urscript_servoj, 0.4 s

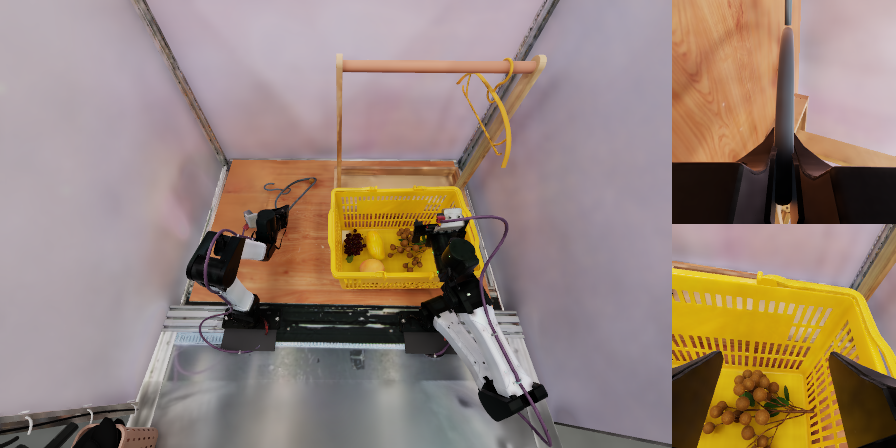R joints 21 23 34 -14 21 -8, 243 -278 277, 100 2 -6, 2 -99 16, 89. L joints -12 93 26 47 -14 -92, 410 221 90, 94 4 -34, 34 -4 94, 8. Camera -175 -4 956, 51 2 -86, 2 -100 -2
servoj([0.3742, 0.3962, 0.6011, -0.2520, 0.3622, -0.1454]) # right
rq_move(0) # right
servoj([-0.2144, 1.6204, 0.4516, 0.8289, -0.2392, -1.6055]) # left
rq_move(233) # left

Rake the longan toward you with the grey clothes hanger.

servoj([-0.1885, 1.4694, 0.3611, 0.8013, -0.2097, -1.5737]) # left
rq_move(255) # left
